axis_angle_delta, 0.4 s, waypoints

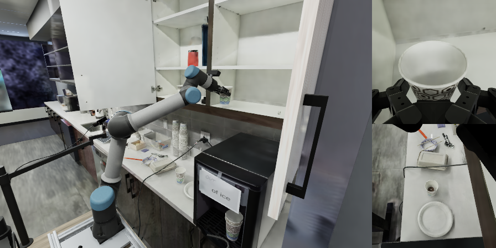R 715 -255 748, 86 -22 -47, -25 -97 0, 76. Camera -248 -848 890, 69 66 -29, 69 -72 0

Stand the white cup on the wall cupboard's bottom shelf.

position: 2.8 -0.5 -0.5; rotation: 0.09 0.05 0.99 2.7; gripper: 7.6
